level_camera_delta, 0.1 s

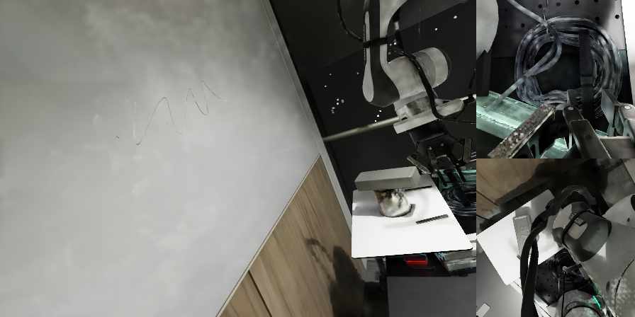R 420 380 558, -12 90 -43, -85 13 51, 32. Camera 435, -8 18 98, 91 42 0

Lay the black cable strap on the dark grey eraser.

R501501499500499500499
